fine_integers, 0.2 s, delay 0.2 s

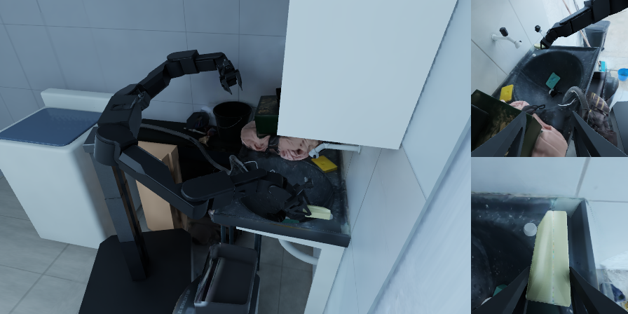R 694 -389 59, 74 -26 -62, -33 -94 -1, 40. L 497 171 325, 23 -88 -42, -95 -10 -31, 50. Camera 316 -1114 826, 11 82 -56, 99 -14 0
69364,-38864,5925,26676,-4668,12999,3976,49692,17094,32478,15496,-16903,12986,4953

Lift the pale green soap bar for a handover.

69532,-38750,7145,26492,-4484,13288,2540,49692,17092,32479,15485,-16899,12995,5006
